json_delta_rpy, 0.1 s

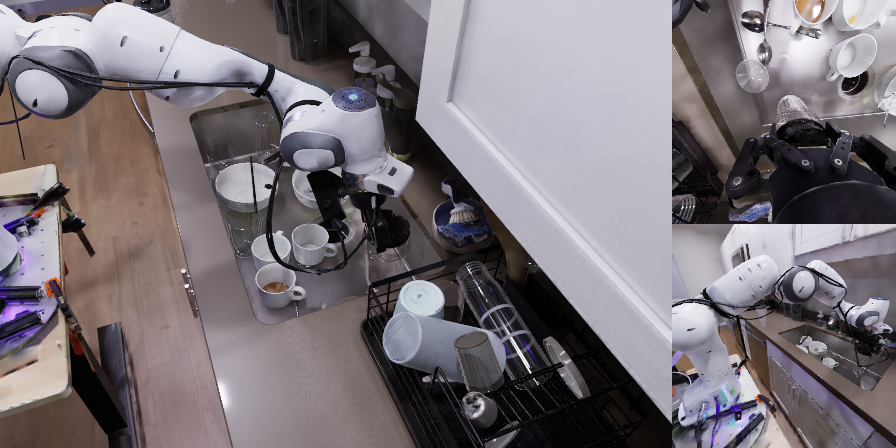R 762 -269 -3, 15 -2 -99, 11 99 0, 86. Camera 404 -938 805, 26 65 -72, 93 -38 0

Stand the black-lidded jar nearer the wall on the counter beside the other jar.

{"arm": {"position": {"x": -2.7, "y": 1.5, "z": 11.5}, "grip": 0.52}}
